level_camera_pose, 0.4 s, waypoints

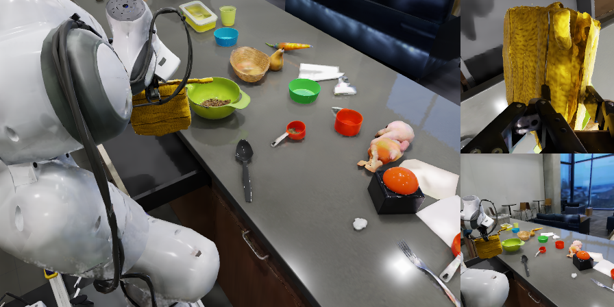R -211 545 827, -6 86 51, -21 -51 83, 42. Camera 786, 0 69 72, 100 0 0
R447636457494586551479449583042

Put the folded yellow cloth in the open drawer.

R433652476488588546472453584005
